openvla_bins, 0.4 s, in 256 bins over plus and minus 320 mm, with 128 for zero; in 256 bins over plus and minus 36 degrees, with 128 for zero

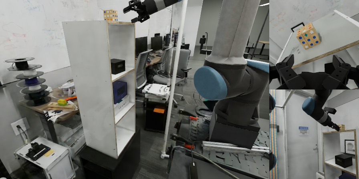R -32 -395 733, -89 21 40, 43 11 90, 85. Camera 269, 0 -91 -41

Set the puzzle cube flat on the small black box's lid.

121 113 124 182 126 83 255
